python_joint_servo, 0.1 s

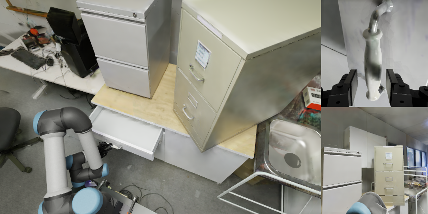R joints -142 -22 141 -247 -141 -60, 332 187 -76, 78 -38 -50, 55 3 84, 31. Camera 24 -355 1105, 53 25 -81, 42 -91 -1
arm.servo_j([-2.477, -0.384, 2.464, -4.306, -2.462, -1.044])
arm.gripper.move(0.031)

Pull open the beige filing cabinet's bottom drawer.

arm.servo_j([-2.424, -0.518, 2.537, -4.162, -2.524, -0.944])
arm.gripper.move(0.032)
